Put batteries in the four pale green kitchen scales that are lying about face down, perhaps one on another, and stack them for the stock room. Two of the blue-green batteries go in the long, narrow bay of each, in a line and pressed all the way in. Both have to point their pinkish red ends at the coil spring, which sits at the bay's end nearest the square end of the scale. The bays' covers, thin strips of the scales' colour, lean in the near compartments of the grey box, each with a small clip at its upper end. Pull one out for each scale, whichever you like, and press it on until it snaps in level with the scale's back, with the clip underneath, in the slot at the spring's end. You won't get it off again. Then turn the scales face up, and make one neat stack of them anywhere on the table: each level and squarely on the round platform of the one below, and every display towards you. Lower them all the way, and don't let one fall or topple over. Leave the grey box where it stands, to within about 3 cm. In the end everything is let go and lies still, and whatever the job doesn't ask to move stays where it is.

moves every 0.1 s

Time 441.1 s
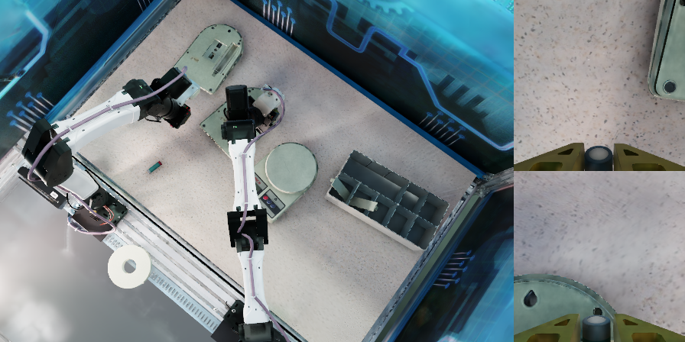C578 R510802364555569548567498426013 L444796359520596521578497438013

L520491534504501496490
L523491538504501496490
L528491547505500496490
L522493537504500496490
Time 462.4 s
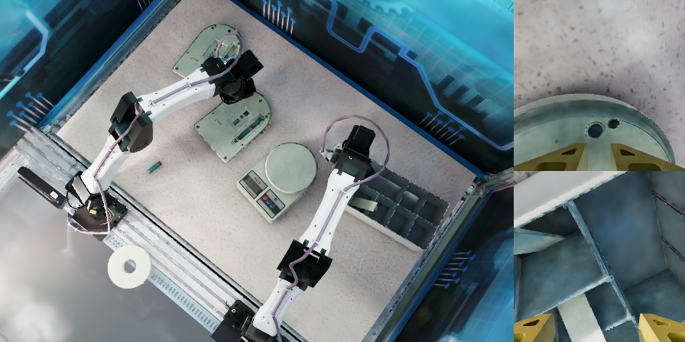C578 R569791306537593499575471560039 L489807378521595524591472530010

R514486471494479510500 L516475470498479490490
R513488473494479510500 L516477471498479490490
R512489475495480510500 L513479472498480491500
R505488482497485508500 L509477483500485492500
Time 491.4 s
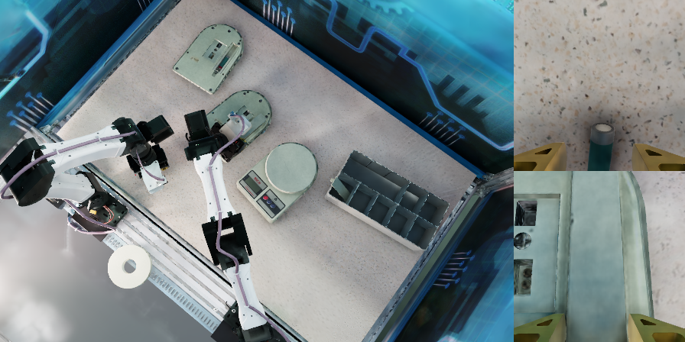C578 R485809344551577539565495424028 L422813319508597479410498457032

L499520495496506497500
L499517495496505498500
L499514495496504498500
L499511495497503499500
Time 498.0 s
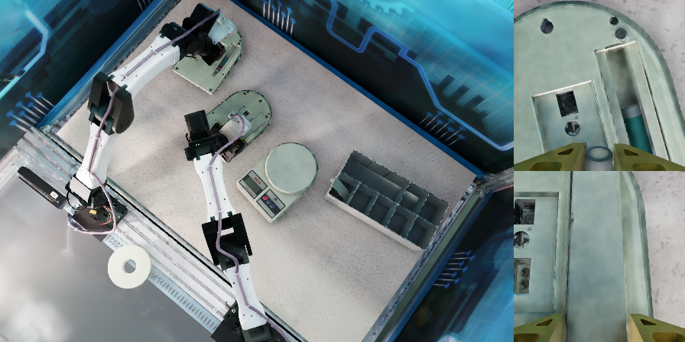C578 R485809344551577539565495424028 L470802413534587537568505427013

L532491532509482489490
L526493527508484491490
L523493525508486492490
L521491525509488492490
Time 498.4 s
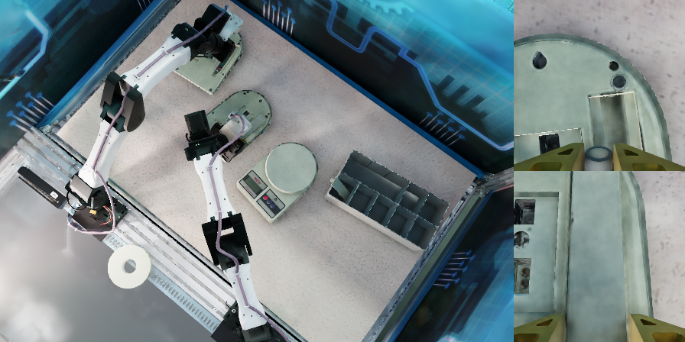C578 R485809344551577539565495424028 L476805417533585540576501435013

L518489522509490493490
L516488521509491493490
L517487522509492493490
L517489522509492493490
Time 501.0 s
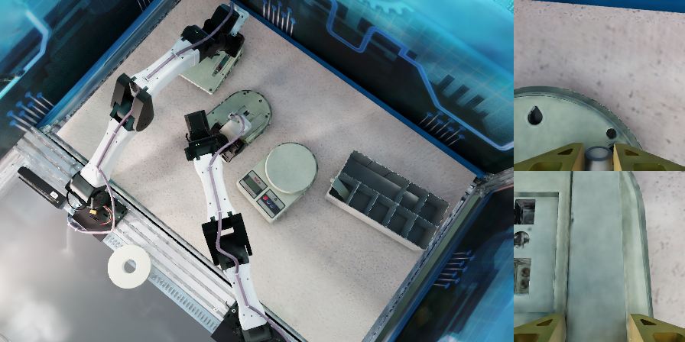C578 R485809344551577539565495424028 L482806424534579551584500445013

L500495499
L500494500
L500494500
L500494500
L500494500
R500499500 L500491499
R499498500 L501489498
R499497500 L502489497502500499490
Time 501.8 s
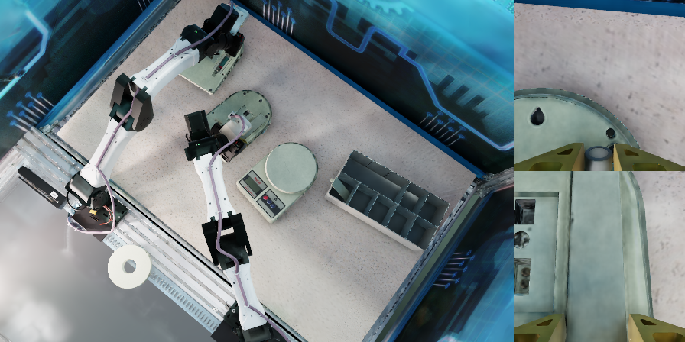C578 R485809344551577539565495424028 L482804424534578552584499445013

R499497500 L502492496
R499497501 L502495496
R499497501 L504497499
R499497501 L503499501
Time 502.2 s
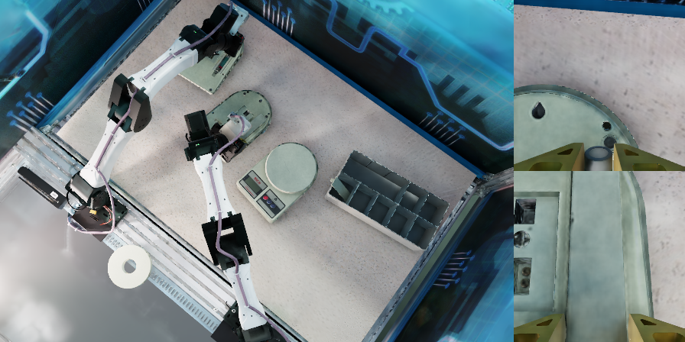C578 R485809344551577539565495424028 L482803423534578552584499445013

R499497501 L503500501
R499497501 L502500501
R499497501 L502500501
R500497501
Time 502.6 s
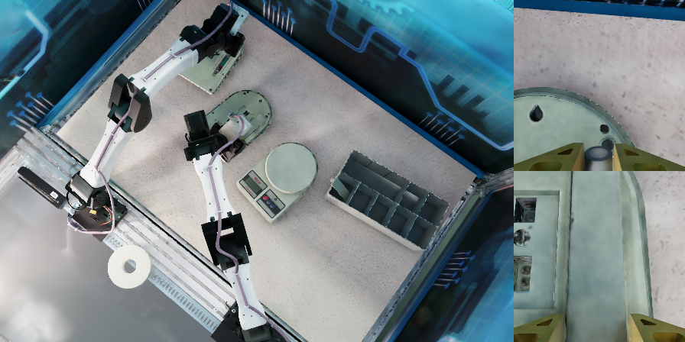C578 R485809344551577538565495424028 L483803423535578552583499445013

R500497501
R500498501
R500498501
hold
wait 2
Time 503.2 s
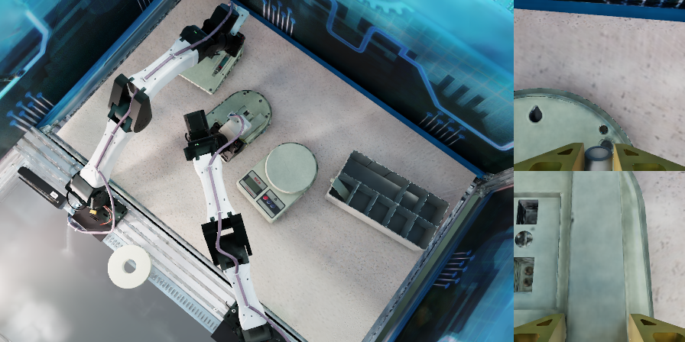C578 R485809344551577539565495424028 L483803423535578552583499445013

R500499501500500500514 L499504500499500501490
R500499501500500500513 L499508500
R500500501500500500508 L499512500
R500502499 L498515500498500502490
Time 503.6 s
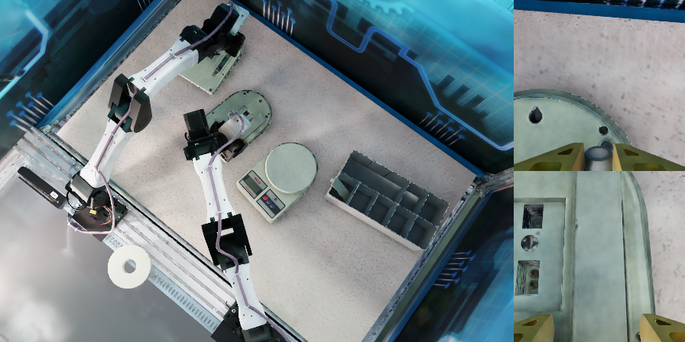C578 R484808345551577539565496424040 L483802423535578552583499445013

R501503499 L498519500497500503490
R501503499 L497523499497500503490
R501494499499500501500 L497526498496500504490
R501487500499500503500 L497528498496500504490
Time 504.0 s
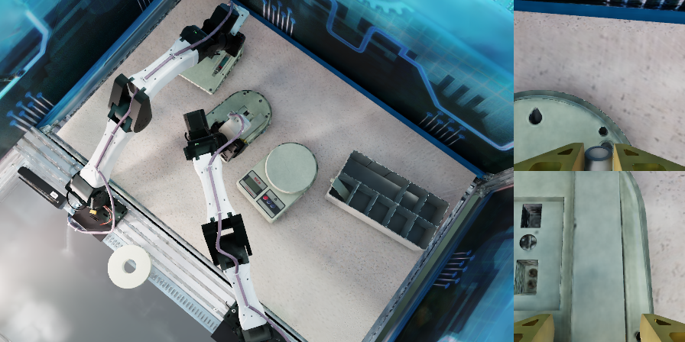C578 R485807344551577539565496424040 L483802423535577552583499445013

R501482501499500504500 L497530498496500504490
R501486501499500504500 L497530498495500504490
R501490499495499505500 L497530498496500504490
R501494497492499506500 L497530498496500504490
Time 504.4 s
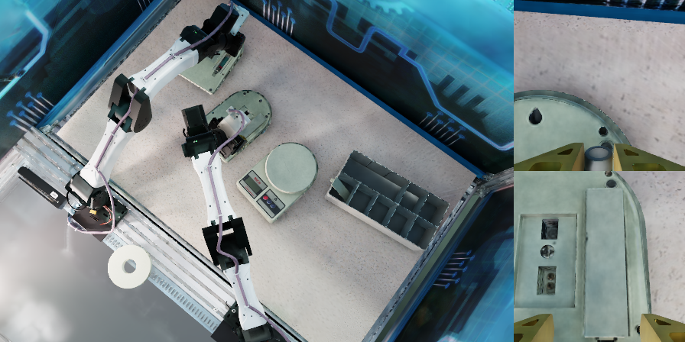C578 R483799345548578540566498425040 L483802423535577552583499445013

R502496497491499506500 L497530498495500504490
R504511496490499504500 L497530498496500504490
R507531492487500502500 L495530496494500505490
R507544492486500501500 L494528494494500505490
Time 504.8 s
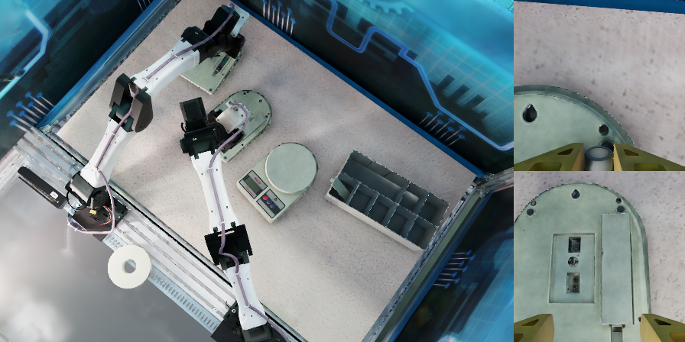C578 R483789346544579542566503425040 L483807423534579551583500445013

R506544494488500500500 L493520492494500504490
R505538497490500500500 L493510491494500504490
R505535499492500500500 L493508491495500503490
R505532499493500500500 L494507492495500503490
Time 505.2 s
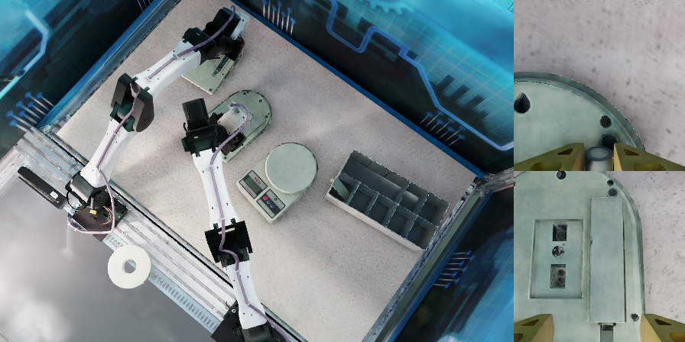C578 R483796345544582537566498425040 L482809422533581549583500445013

R503522499495500500500 L495506493496500502490
R501510499 L495506494496500502490
R499504500 L495506494496500502490
R499502500 L495506494496500502490
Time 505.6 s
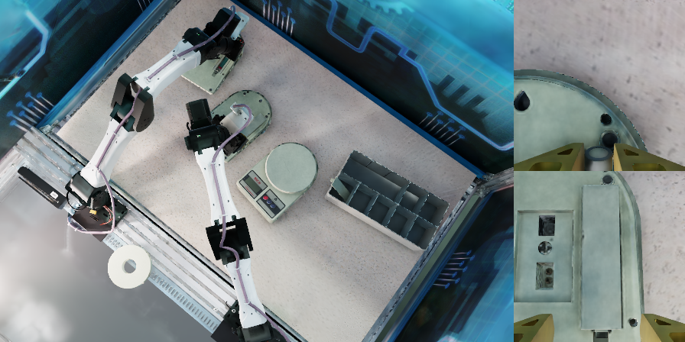C578 R484799345544583534566496425040 L482809422532581549583500445013

L496505494496500502490
L497504496497500501490
L497503496
L497503497
L497503496
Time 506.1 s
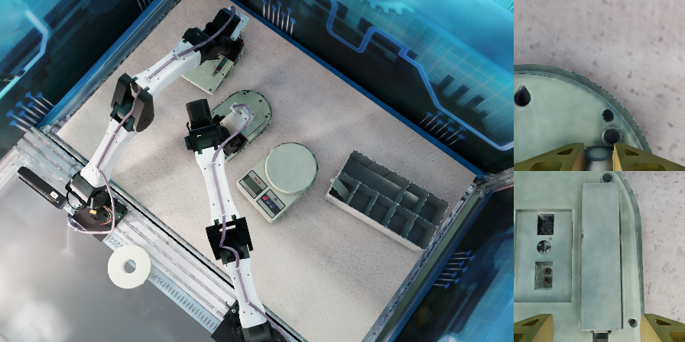C578 R484800345544583534566496425040 L481810421532582548584500445013

L498503497
L498502497
L499502498
L499502498
L499502498
L499502498
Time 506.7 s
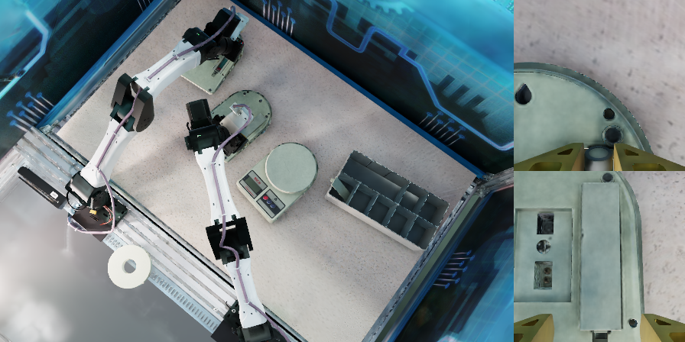C578 R484800345544583534566496425040 L481810421531582548584500445013

L500502499
L500501499
L500501499
hold
hold
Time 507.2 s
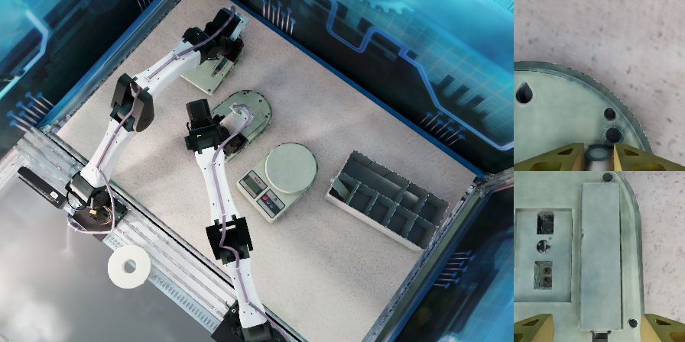C578 R484800345544583534566496425040 L481810421531583547583500445013

hold
R506504504501500500477 L497505496498500502490
R511509509502500501477 L495508492496500504490
R515514512503500501479 L492511488494501505490
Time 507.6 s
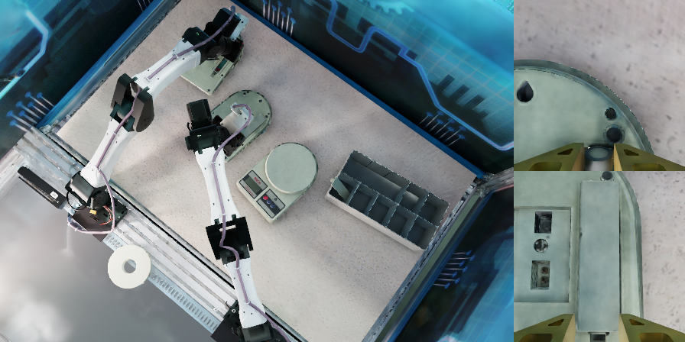C578 R485801345544583533567494426016 L481810420531583546583500445013

R519517515504500501491 L489514485493501506490
R515516514504500502495 L488517483492501507490
R508512513504500502500 L486520479490501509490
R501511511503500502500 L486520480490501509490
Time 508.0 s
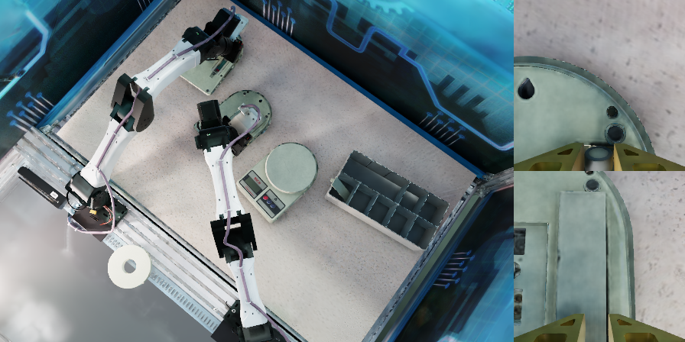C578 R490806346545583533566493425008 L480810419530584544583500445013

R499514508 L486520480491501508490
R498520503498499502500 L488517485493500507490
R498521499497499503500 L490517486493500506490
R497523496495499503500 L489517486494500506490
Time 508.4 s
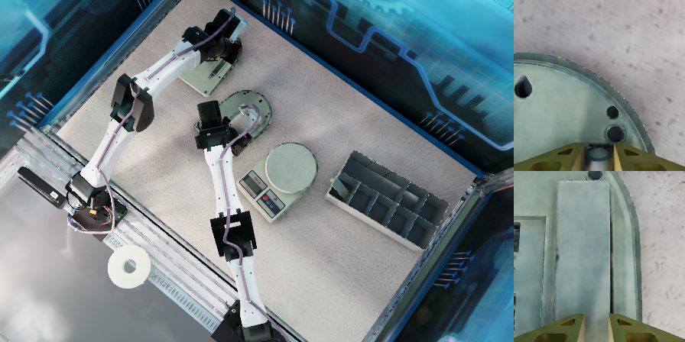C578 R490809346545583532566492425008 L480810418529586543583500444013

R497526494494499503500 L490517486494500506490
R496528492493499504500 L490517487494500506490
R496528492493499504500 L490516487494500506490
R496530490492499504500 L490516487494500506490
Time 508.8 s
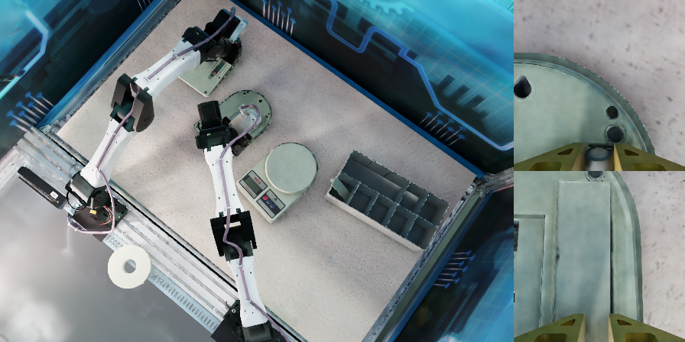C578 R490810346545583531566492425008 L480811418529586543583500444013

R496532489491499504500 L490516487494500506490
R496534488491499504500 L490516487494500506490
R496536487490499504500 L490515488494500506490
R495539486489499504500 L490515488494500506490
R496539486489499504500 L490515488494500506490
R496539486489499504500 L490515488494500506490
R496539486489499504500 L490515488494500506490
R496539486489499504500 L490515488494500506490
R496539486489499504500 L490515488494500506490
R496539486489499504500 L490515488494500506490
R496539486489499504500 L490515488494500506490
R496539486489499504500 L490515488494500506490
R496538486489499504500 L490515488494500506490
R495519491494499504500 L496505496498500502490
R495500496500500504500 L503494505502500499490
R494486499504500503500 L502494505502500499514
R494473503508500503500 L502494504
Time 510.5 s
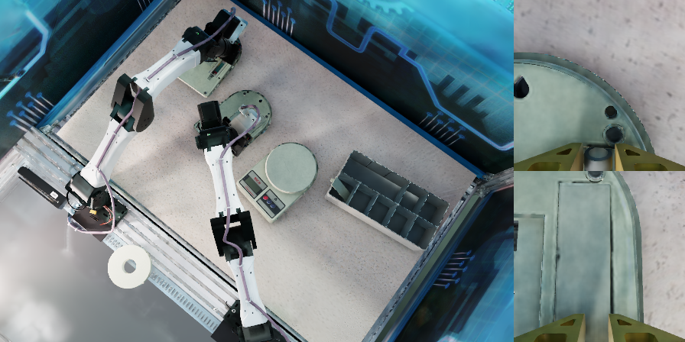C578 R490810346545583532566492425008 L479810417528586542583500444020

R494464504510500503500 L503495506503500498500
R505454499509505504500 L503497507503500498491
R513443495509510505500 L504497506503500498491
R516438494509512505500 L504497507503500498494
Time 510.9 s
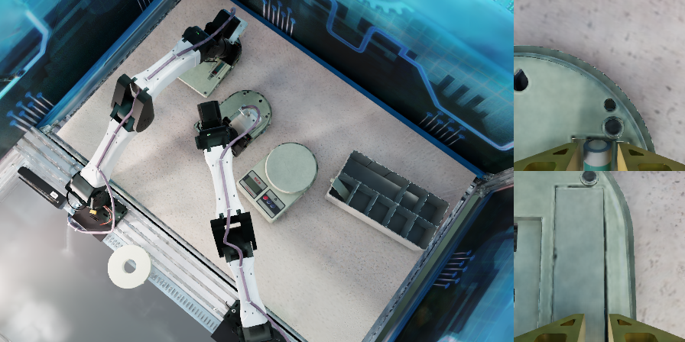C578 R490806346545583532565494424008 L479811416528587541583500444017

R523437488510517505509 L505495509504500497500
R534443481508522505509 L505495509505500497500
R535454478506521504505 L505495509505500497500
R539456477507522503505 L501489503503500498500
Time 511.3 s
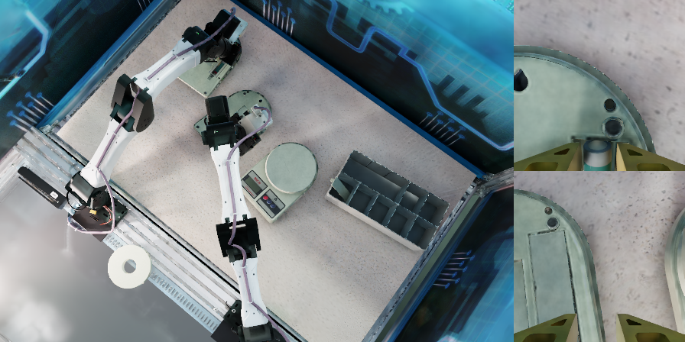C578 R497798343547584527552498415017 L479811416528587541583500444016

R540459474507524502505 L498482498501500499500
R535460476507521502500 L497479496
R538463473507522501506 L493473491
R541466472507524500506 L490466487
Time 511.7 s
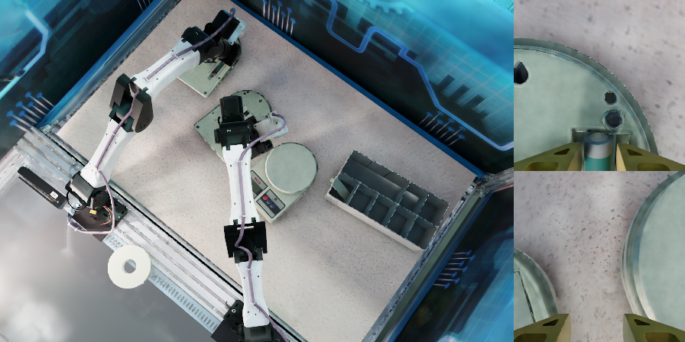C578 R506794337549585519535501406024 L477811414527588539583500444016

R537469473506521500500 L491464488
R540471472506523499505 L497464496499483489500
R542474470506524499505 L503465504496465480500
R537474472506521499500 L506464507496461478500
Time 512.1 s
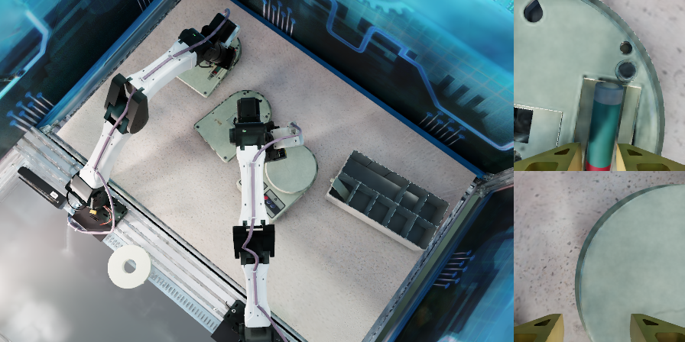C578 R517793332551586510516502401030 L474811411524590536591492458016

R539474470506522498506 L506464508494454475500
R541473470506523498506 L506465508492448472500
R535473472506521497500 L506465508494453474500
R538476470506522497506 L507466508496461477500
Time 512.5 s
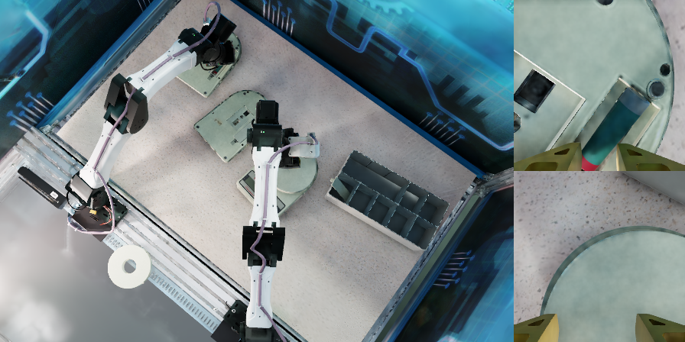C578 R528793326552586502497504400037 L474810411523590536597474503016

R539477468505523497506 L507467508498469480500
R534477470505520497500 L508467509500477484500
R537478469505522496500 L508468509501479484500
R536479469505521496500 L508469509501480485500
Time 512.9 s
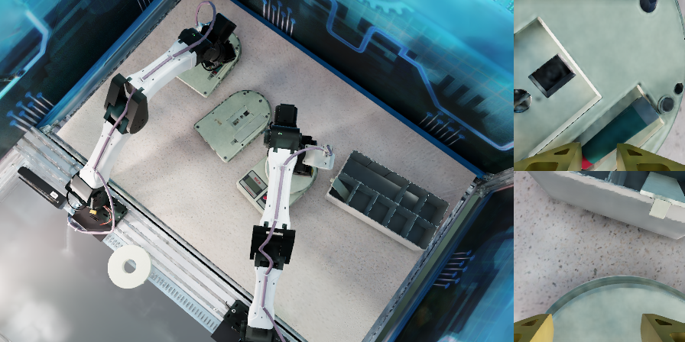C578 R538794320552585493478506403041 L474810411522591536590467528016

R534480470505520496500 L509469509501482485500
R531480471504518495500 L509470509502484486493
R526479474504516495500 L509470509503487487493
R521478477504514495500 L509470509503489488500
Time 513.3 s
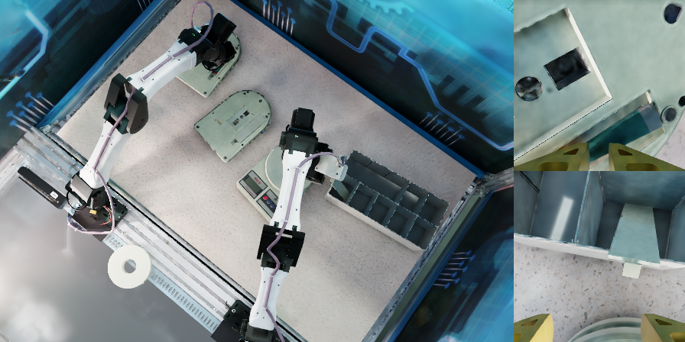C578 R546795315551585487463508407041 L474810411522591536583463543008

R517479479503512496500 L509470510504491489500
R515479479502510496500 L509470509505493490500
R514480480502509496500 L510471509505494491500
R513480481501508496500 L510471509505494491500
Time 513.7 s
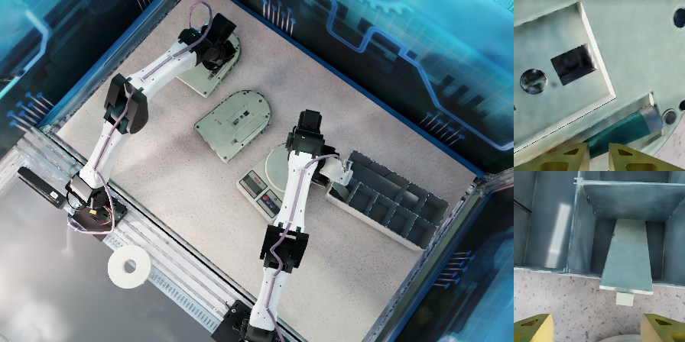C578 R550795313551585484456509410041 L474810411522591536578462549008

R512481482501508496500 L509471510505495491500
R510480484501507496500 L509472510503489489492
R508480486501505497500 L510473511501483486492
R506480487501504497500 L510474510500479484500
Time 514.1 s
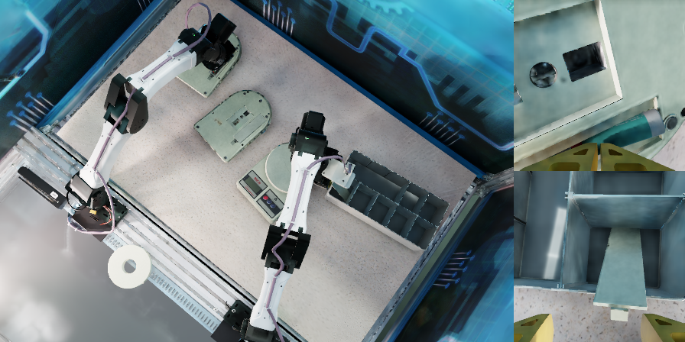C578 R551795312550585482454509412041 L474810411522591535571460558000

R505480488501504497500 L511474511499476483500
R505480488501504497500 L511474511501482485500
R505480488501504497500 L511474511503489488500
R505481490502503497500 L511474511505494491500
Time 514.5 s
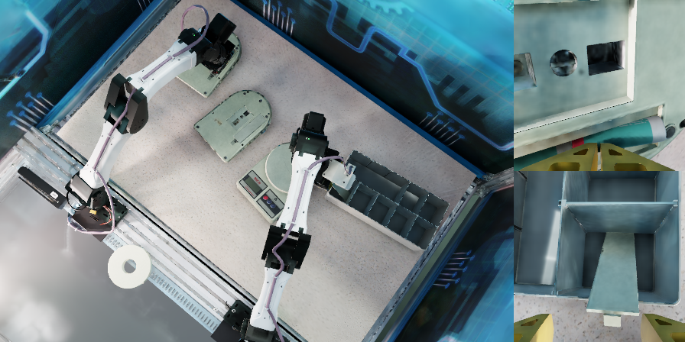C578 R552794310551584481452509413041 L474810410522591535558459571000

R504482493502502497500 L511474511506497492500
R502487496 L510474511506498493500
R500497498 L510474512507499493500
R499504500 L510475511507500493500
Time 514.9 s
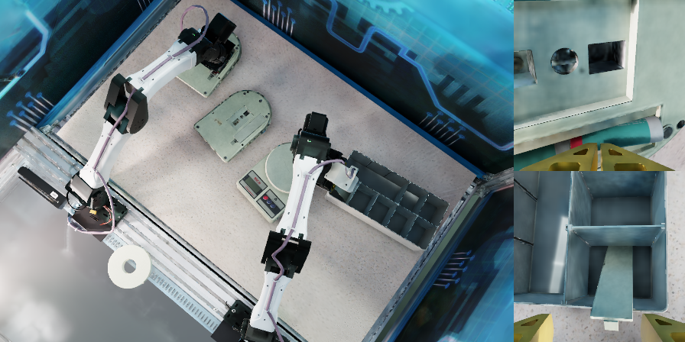C578 R553789309553583482451513414041 L475810411523591535556458572000

R499506501 L510476511506500494500
R499506501 L509477509506500494500
R499506501 L506480507505500496500
R499506501 L502490503502500498500
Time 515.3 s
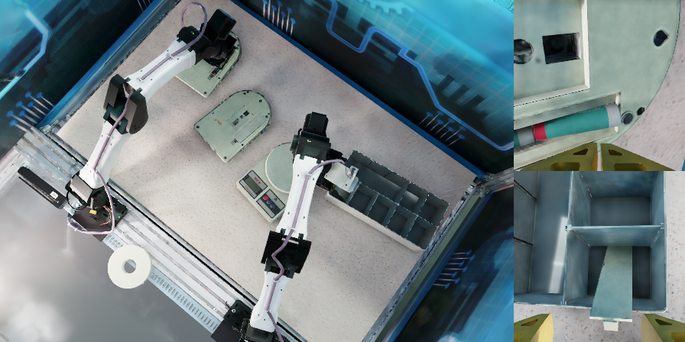C578 R553789309553583482451513414041 L477805413527588539553453570000

R499505501 L500494500
R499505501 L499496500
R499505502 L499496500
R499504502 L499496500
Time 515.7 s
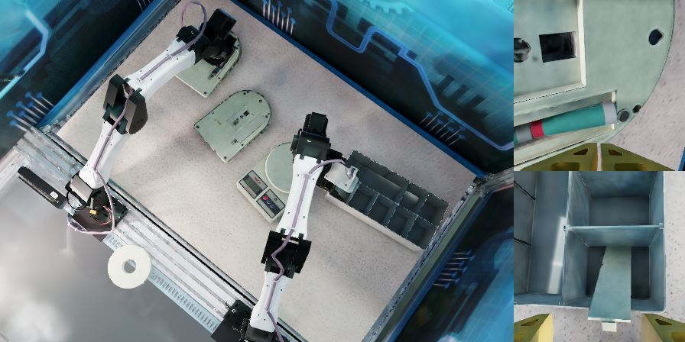C578 R553789308553583482451512414041 L477805413527588540553452570000

R499504502 L499498500
R500504502
R500504502
R500504502
R499504502
R500503502
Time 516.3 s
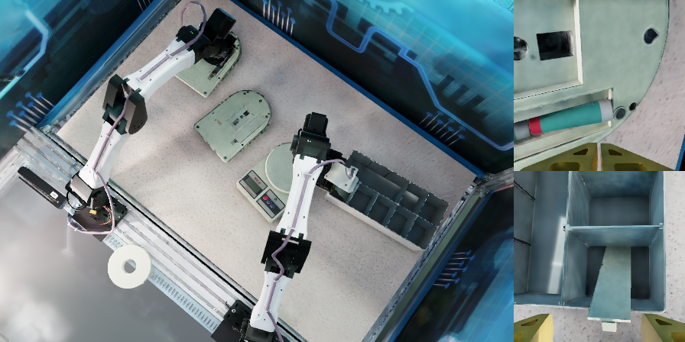C578 R553789308553583482451512414041 L477804413527588540553452570000

R500503501
R500502501
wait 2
L501505505502500499500
L502510509503500497500
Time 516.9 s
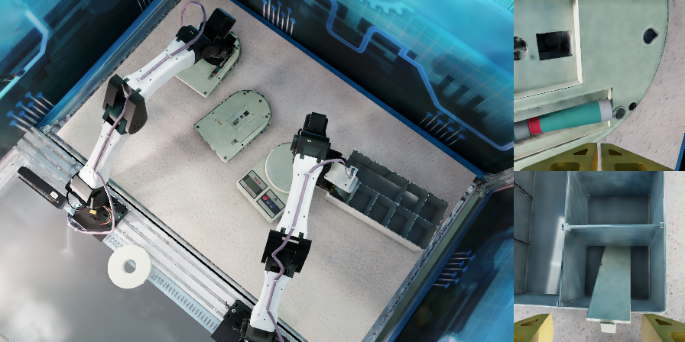C578 R553790308552583481451512414041 L477804414528587540553451569000

L502515510503500498500
L501522508
L500526504500500501500
L499532500498501502500
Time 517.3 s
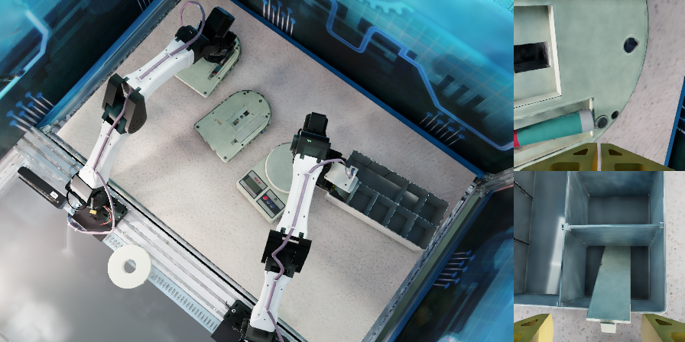C578 R553790309552583481451512414041 L478804416530585544551447568000

L496537496496501504500
L493542492494501506500
L491545490492501507500
L489548489491501508500
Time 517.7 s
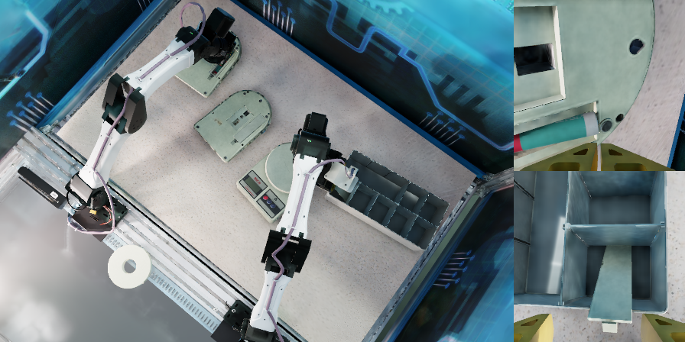C578 R553790309553583481451512414041 L478805416530585543551448568000

L488552486490501509500
L485557484489501510500
L484561482488501511500
L482565480487501512500
L482564480486501512500
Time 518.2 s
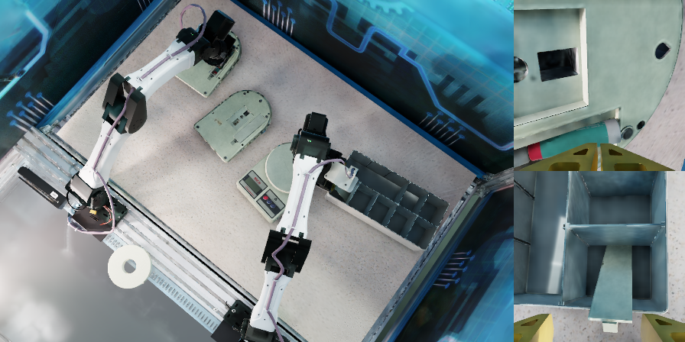C578 R553790309553583481451512414041 L476808415527587540552451570000

L482565479486501512500
L483560481487501511500
L484557483488501511500
L484557483488501511500
L484556483489501511500
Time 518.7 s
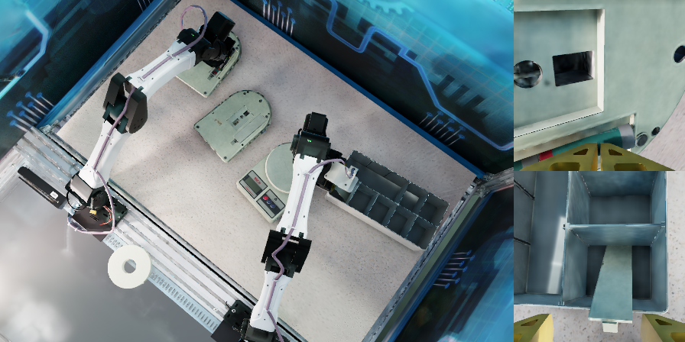C578 R553790309553583481451512414041 L476810414527588539553453571000

L481554478489501510500
L477552473490501509500
L474546469491501508500
L471543465490500509500
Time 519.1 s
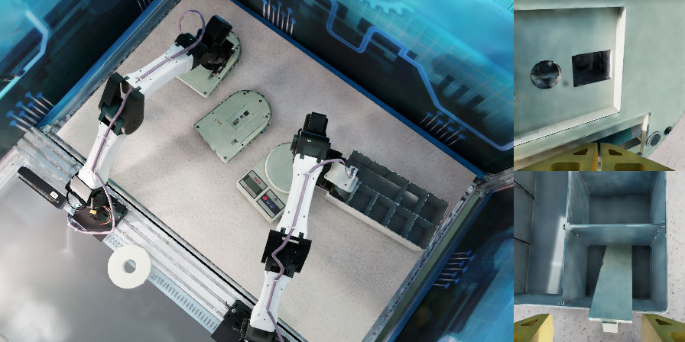C578 R553790309553583481451512414041 L475811412529587540552451570000

L469542462489500511500
L468540462490500511500
R501507498498500501500 L472540466490500511500
R503515496495500502500 L475540471490500512500
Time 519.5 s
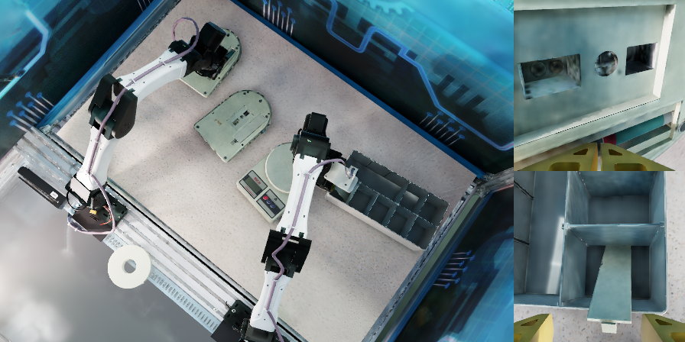C578 R553790309552583481451511414041 L471811407530587540552450570000

R502518497495500502500 L485527483493500509500
R502518498495500502500 L490517490496500506500
R502516498495500502500 L494509494498500505500
R503511498497500502500 L495508495498500504500
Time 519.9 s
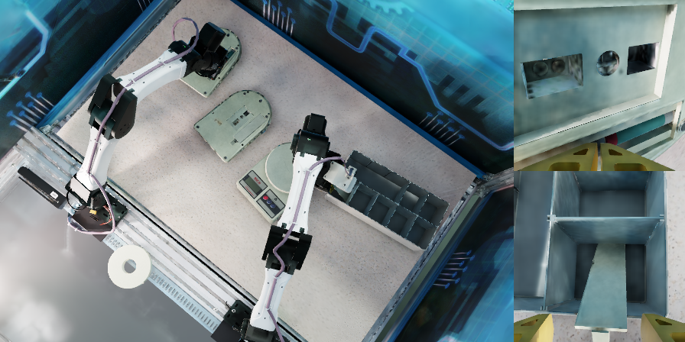C578 R553795308551583477451507413041 L471811407530587540552450570000

R503508498497500502500 L497501497499500504500
R503506499 L498495499500500503500
R502507499 L500491501
R503506498 L502489504
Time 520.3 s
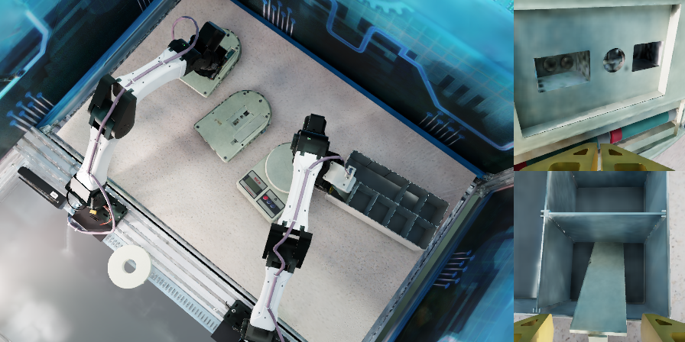C578 R553797308551583476450505413041 L471809407529588538552452570000

R503505498498500501500 L503488505
R502505498 L502491504502500501500
R503506498 L501497503
R503506498 L500498502
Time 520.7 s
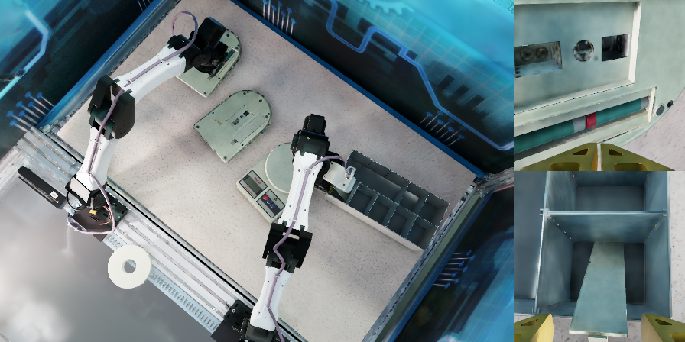C578 R553797308551583476450505413041 L472805408529587539552451570000

R502506498 L502495504502500501500
R502506498497500502500 L502497504
R503506498 L501501503
R503504498 L500502503
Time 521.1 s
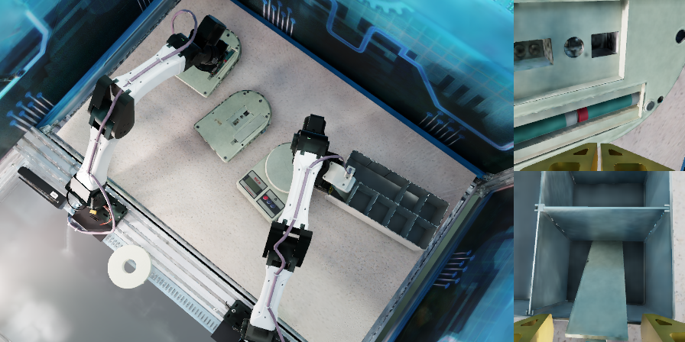C578 R553799308551582475451504413041 L472804408530587540552450570000

R502500498 L501502503
R502500498 L501502503
R502500497 L500502503
R501500497 L500503502
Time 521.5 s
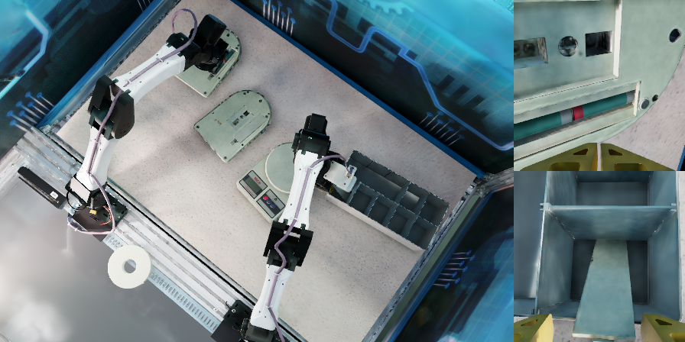C578 R553799309550583475451504413041 L472803409530587540552450569000

R500500496 L500505501
R499500496 L500505501
R499500497 L500505501
R499500498 L500505501
